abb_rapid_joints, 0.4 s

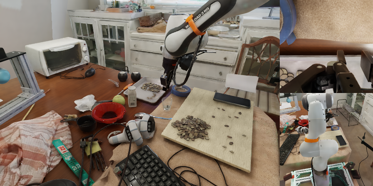R joints -5 33 -11 -102 9 140 -19, 660 -167 94, 9 -1 -100, 2 100 -1, 27. Camera 382 535 501, 46 -73 -51, -85 -53 0
MoveAbsJ [-4.5,33.2,-10.8,-102.1,9.2,139.9,-19.4], vmax, fine, tool0;
g_MoveTo 26.8;

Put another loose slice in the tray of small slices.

MoveAbsJ [-5.1,20.4,-12.2,-122.1,7.4,146.8,-24.0], vmax, fine, tool0;
g_MoveTo 26.5;
